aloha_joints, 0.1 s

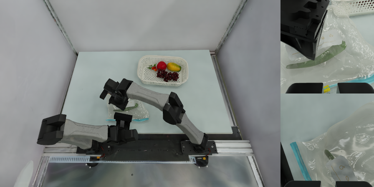R joints 63 134 128 -66 -8 -5, 204 135 100, 1 33 -94, 93 -34 -11, 0. L joints -85 69 28 -30 -57 -62, 136 123 56, 85 -11 -52, -18 -98 -9, 0. Camera -177 1 955, 50 3 -87, 0 -100 -3
[-1.490, 1.204, 0.482, -0.519, -0.991, -1.081, 0.00, 1.099, 2.338, 2.233, -1.159, -0.138, -0.084, 0.00]

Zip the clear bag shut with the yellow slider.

[-1.524, 1.241, 0.541, -0.543, -1.004, -1.169, 0.04, 1.088, 2.279, 2.170, -1.098, -0.161, -0.078, 0.00]
